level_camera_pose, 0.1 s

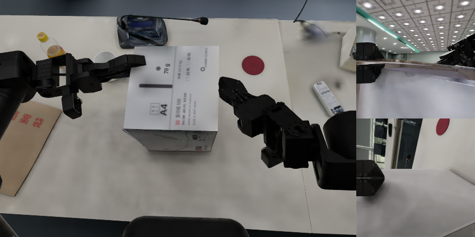R 103 555 294, -36 48 80, -91 2 -42, 0. L -113 524 341, 97 -9 21, 9 100 -1, 6. Camera 848, -3 94 34, 100 3 0
R526639323464548580409502458000 L472631335597491521509600499006

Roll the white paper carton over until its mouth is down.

R526639323464548580409503458000 L472631335597491521509600499000
